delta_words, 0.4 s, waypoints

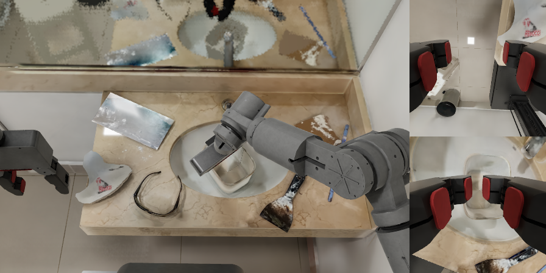R 51 1099 533, 1 93 36, 80 -22 55, 31. L -457 1024 400, -1 100 0, 100 1 -1, 106. Camera 1155, 1 88 48, 100 -1 0

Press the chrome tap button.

R right 26 up 75 away 40 tipaway 12 ccw 6 tipright 4 close 16 L right 0 tipaway 0
